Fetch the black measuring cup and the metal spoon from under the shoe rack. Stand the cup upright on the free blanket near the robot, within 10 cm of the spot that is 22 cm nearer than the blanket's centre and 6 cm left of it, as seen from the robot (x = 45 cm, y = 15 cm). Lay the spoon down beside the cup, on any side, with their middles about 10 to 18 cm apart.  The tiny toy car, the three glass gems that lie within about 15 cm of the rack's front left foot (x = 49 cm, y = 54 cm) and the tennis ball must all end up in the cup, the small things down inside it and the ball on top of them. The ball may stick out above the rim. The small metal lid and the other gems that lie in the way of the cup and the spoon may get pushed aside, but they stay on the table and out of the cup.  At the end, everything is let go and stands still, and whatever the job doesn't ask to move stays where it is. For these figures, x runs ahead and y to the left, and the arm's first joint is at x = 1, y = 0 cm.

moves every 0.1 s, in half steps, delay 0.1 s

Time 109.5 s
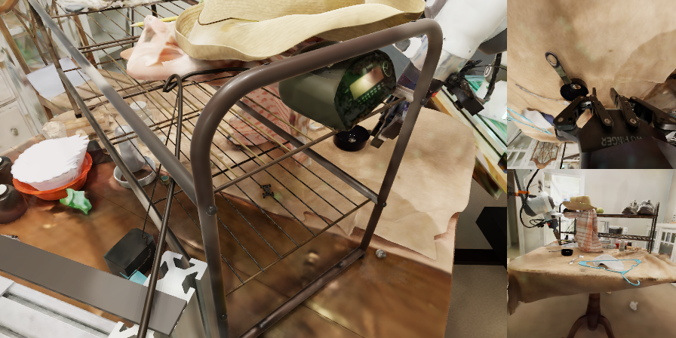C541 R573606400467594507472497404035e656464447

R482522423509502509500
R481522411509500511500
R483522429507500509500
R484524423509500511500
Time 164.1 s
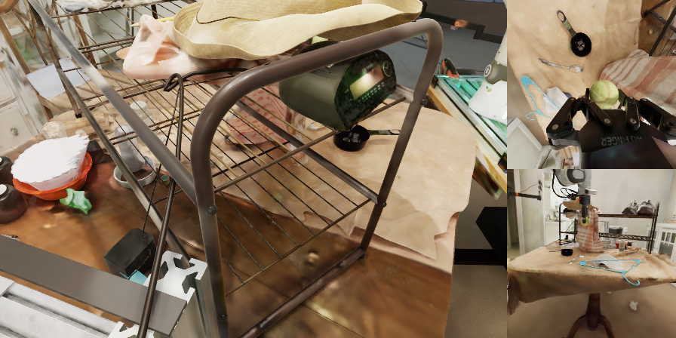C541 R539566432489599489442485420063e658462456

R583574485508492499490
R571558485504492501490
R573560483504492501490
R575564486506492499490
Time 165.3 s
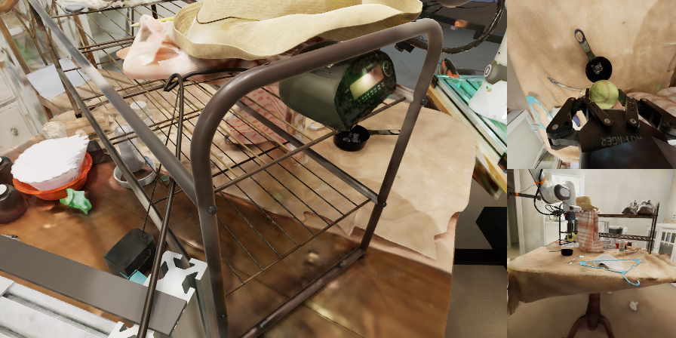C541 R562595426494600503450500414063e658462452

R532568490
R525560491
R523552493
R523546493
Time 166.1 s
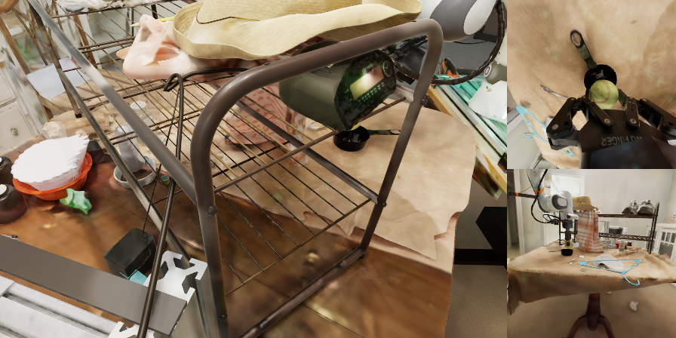C541 R564607424494600506451503413063e653466445

R520532501
R520528503
R520522505
R520516505
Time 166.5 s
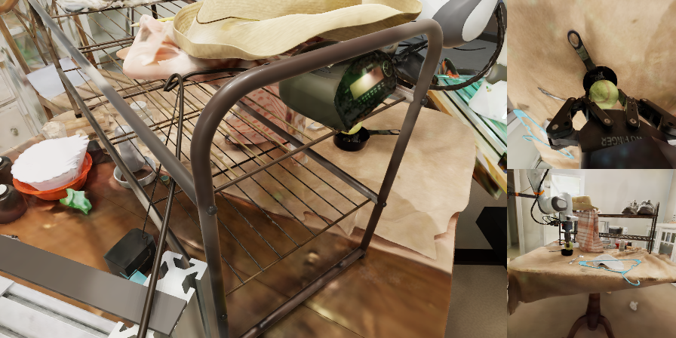C541 R564610423494600506450502413063e651466444

R520512505494498501490
R518512504494498501490
R518510504
R514506504
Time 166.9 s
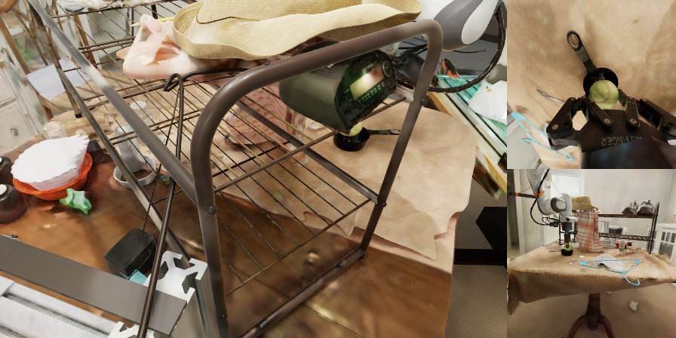C541 R565612424494600505450501414063e651467444

R510500501
R504496499
R504496499
R504494499
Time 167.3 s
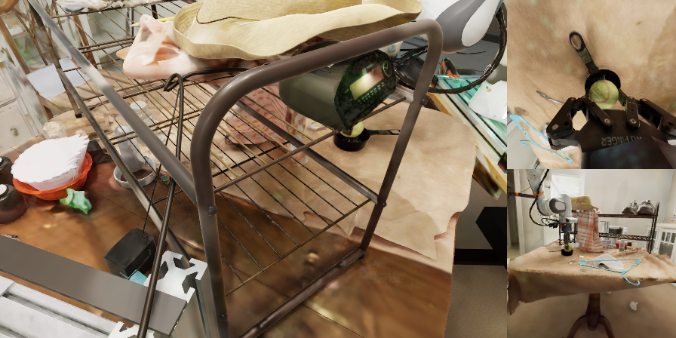C541 R566612424493600504451500413063e651467444

R504496501
R502496500
hold
hold
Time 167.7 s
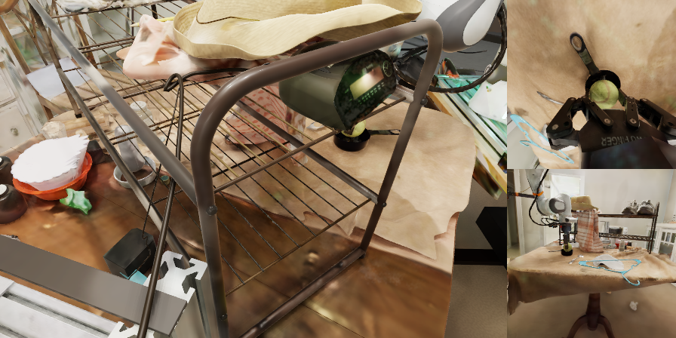C541 R567612424493600504451500413063e652466444

hold
hold
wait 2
R500500500500500500522
R500500500500500500522
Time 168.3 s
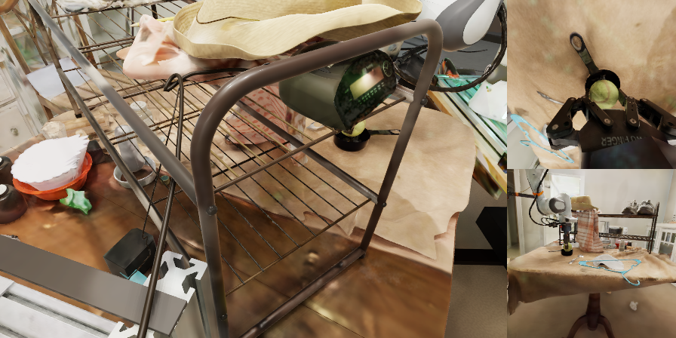C541 R567612424493600503451500413063e652466444

R500500500500500500522
R500500500500500500515
R500500500500500500506
hold
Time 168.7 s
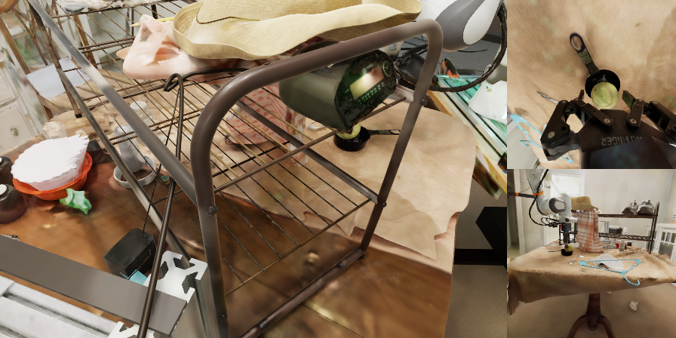C541 R567612424493600503451500413085e652466445

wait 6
R500480500
R500460500
R504436503
R509416505
R521400511
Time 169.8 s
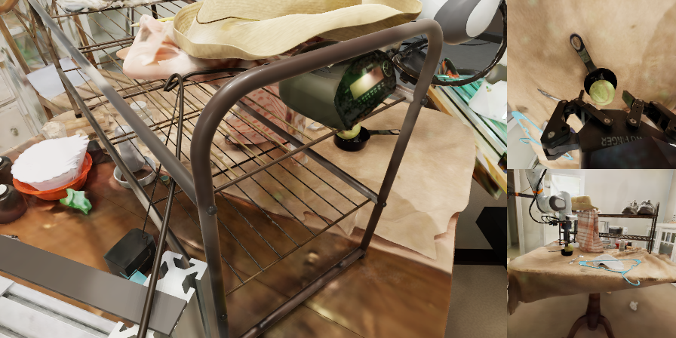C541 R566607423493600502452498412085e654464447

R535390513
R548386516
R560388518
R558408518
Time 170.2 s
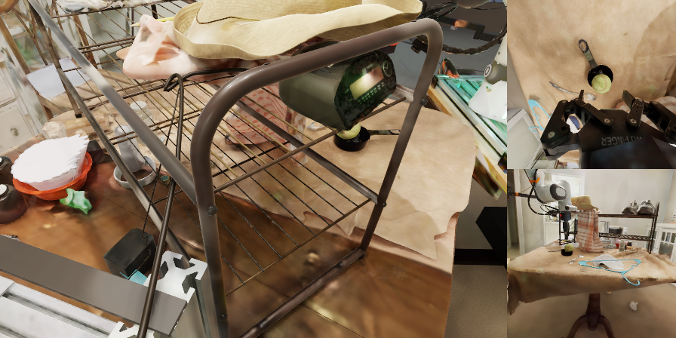C541 R568592425493600503453499412085e664460458

R550426517
R535458513
R523482509504504499500
R513498508506506499500
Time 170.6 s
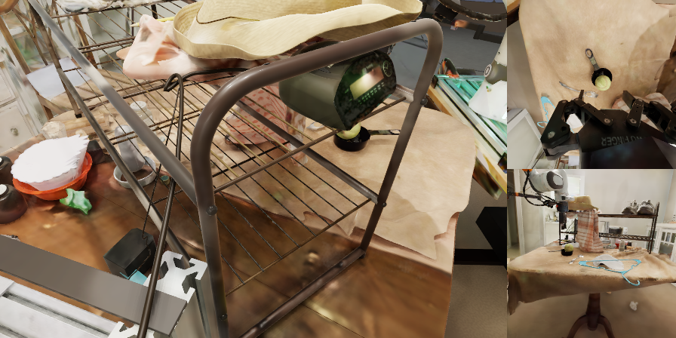C541 R574580426493600501453497412085e674458468

R505506507506506499500
R503508506506506499500
R501506506506506499500
R499506504506504499500
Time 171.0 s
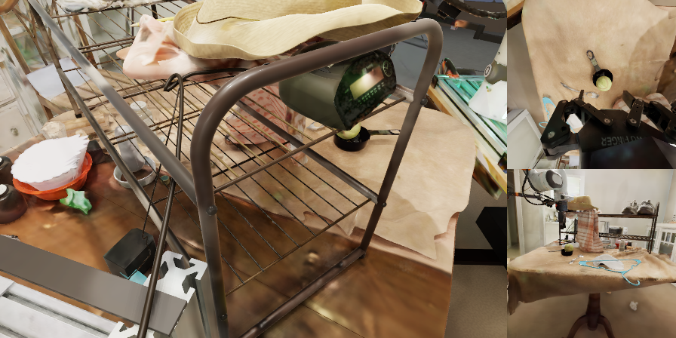C541 R576580427493600501452498412085e675457470

R498504500
R498504498
R496502499
R494502501
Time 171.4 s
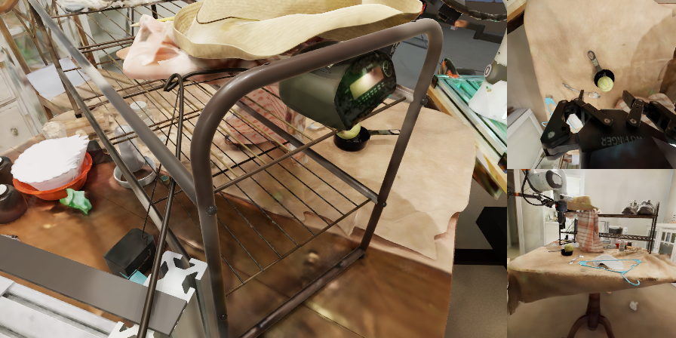C541 R576580427494600503451500413085e675457469

R494500501
R492498501
R494498499
R496498499
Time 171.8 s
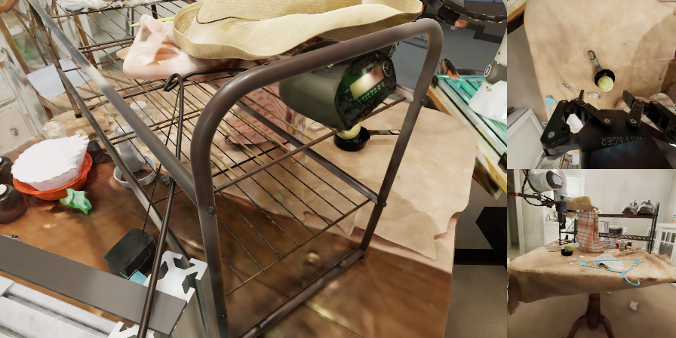C541 R576581427494600504451500413085e675457469

hold
hold
hold
hold
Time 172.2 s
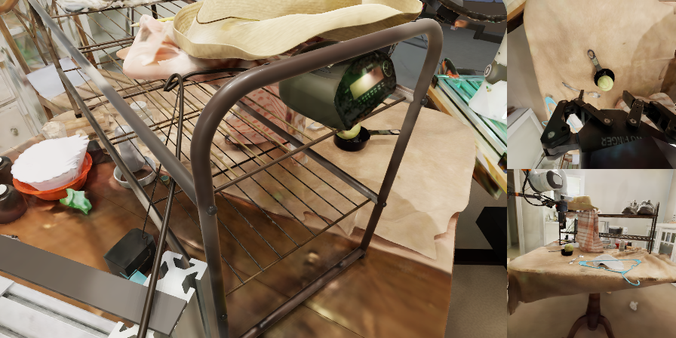C541 R575581427494600504451500413085e674458469

hold
hold
hold
hold
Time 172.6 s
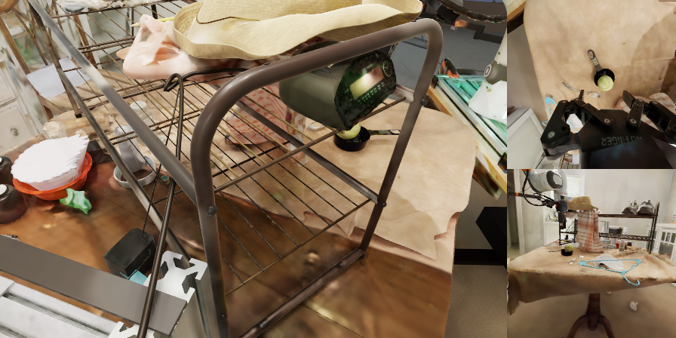C541 R576581427494600504451500413085e674458469

hold
hold
hold
hold
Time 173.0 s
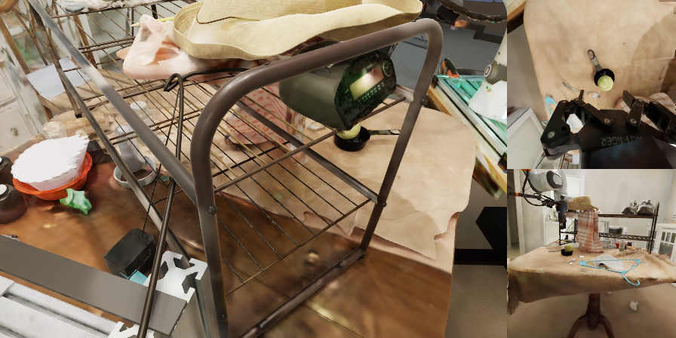C541 R576581427494600504451500413085e674458469

hold
hold
hold
hold
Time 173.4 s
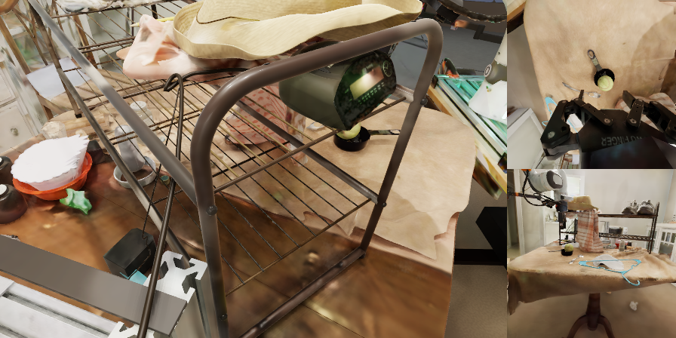C541 R576581427494600504451500413085e674458469

done
